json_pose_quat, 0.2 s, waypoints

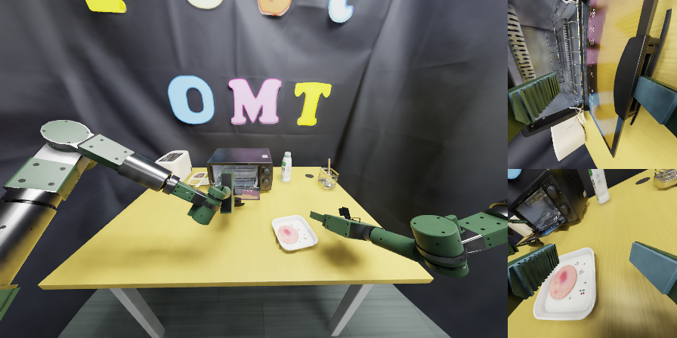R 527 -257 92, 83 36 -43, 19 -90 -39, 86. L 694 105 88, 82 -1 -58, -58 -1 -82, 85. Base. Camera 129 1 491, 90 0 -44, 0 -100 0
{"right": {"position": [0.527, -0.257, 0.092], "rotation": [0.222, -0.846, 0.014, -0.485], "gripper": 0.086}, "left": {"position": [0.694, 0.105, 0.088], "rotation": [0.322, -0.629, 0.626, -0.329], "gripper": 0.085}, "base": [0.000, 0.000, 0.000]}

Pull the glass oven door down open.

{"right": {"position": [0.526, -0.249, 0.075], "rotation": [0.221, -0.846, 0.014, -0.485], "gripper": 0.051}, "left": {"position": [0.667, 0.123, 0.097], "gripper": 0.086}, "base": [0.000, 0.000, -0.004]}
